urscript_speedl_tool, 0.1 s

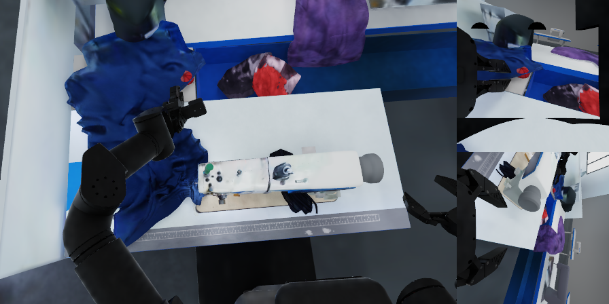R 578 792 77, -34 59 73, 90 -4 44, 108. L -182 917 430, -8 60 79, 28 78 -57, 18. Camera 948, 1 98 21, 100 -1 0

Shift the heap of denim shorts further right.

speedl(in_tool([0.000, 0.000, 0.000, 0.00, 0.00, 0.00]), a=5) # right
rq_move(0) # right
speedl(in_tool([0.005, -0.009, 0.000, 0.00, 0.00, 0.00]), a=5) # left
rq_move(255) # left
